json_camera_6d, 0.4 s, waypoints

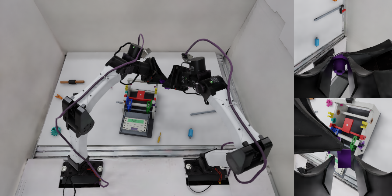R 97 -61 816, -56 -19 81, 81 12 58, 34. L 73 -86 830, 81 12 58, 55 -48 -68, 27. Camera 946, 0 -53 -85
{"right": {"position": [0.097, -0.061, 0.816], "rotation": [0.205, -0.975, -0.088, 0.806, 0.117, 0.581], "gripper": 0.034}, "left": {"position": [0.073, -0.086, 0.830], "rotation": [-0.198, -0.870, 0.451, 0.554, -0.479, -0.681], "gripper": 0.027}}

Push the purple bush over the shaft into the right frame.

{"right": {"position": [0.097, -0.062, 0.816], "rotation": [0.212, -0.973, -0.092, 0.806, 0.121, 0.580], "gripper": 0.035}, "left": {"position": [0.072, -0.085, 0.828], "rotation": [-0.197, -0.868, 0.455, 0.552, -0.482, -0.680], "gripper": 0.000}}
